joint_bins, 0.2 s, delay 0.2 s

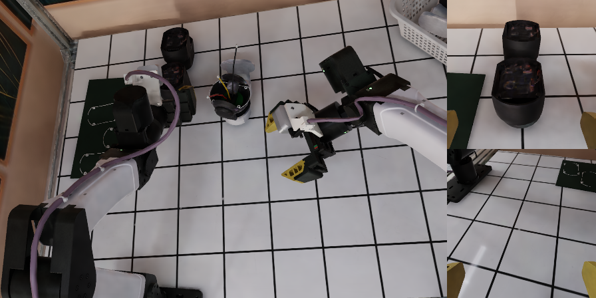R joints 33 114 81 -33 -62 -63, 284 51 137, -31 85 -42, 94 35 0, 89. L joints -1 88 39 19 -5 -3, 426 307 113, 86 7 -50, 7 -100 0, 91. Camera -10 -20 877, 36 22 -91, 8 -98 -20

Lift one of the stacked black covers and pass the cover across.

128 128 128 128 128 128 246 128 128 128 128 128 128 252
